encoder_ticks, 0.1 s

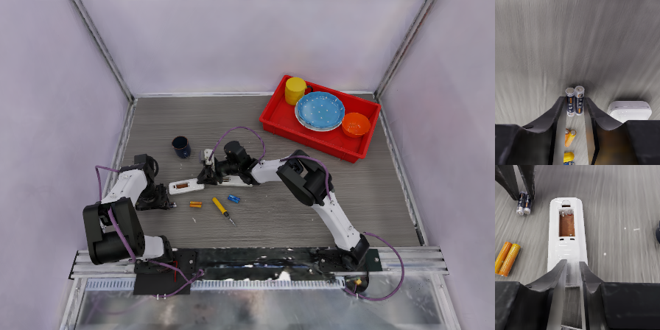R joints 49 137 84 33 -46 -17, 293 211 38, -12 96 -24, 99 13 3, 13. L joints 12 79 41 -52 -8 -89, 198 333 23, -3 14 -99, 98 19 0, 18. Camera -166 16 953, 49 1 -87, -1 -100 -2
2601,3602,2999,2421,1528,1856,13,2180,2946,2513,1461,1959,1030,18

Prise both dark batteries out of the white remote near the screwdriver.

2606,3618,2991,2385,1523,1851,14,2180,2946,2513,1461,1959,1030,33
